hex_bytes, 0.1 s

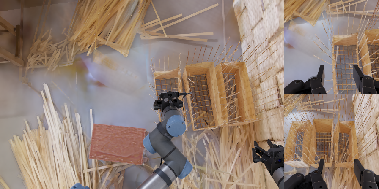R 388 1098 3, -7 79 61, 99 0 12, 49. L -3 1258 221, -14 85 51, 99 10 10, 48. Camera 1512, -9 98 19, 100 10 0

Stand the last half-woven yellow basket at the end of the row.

8008008008008008007268018057B980080080073F
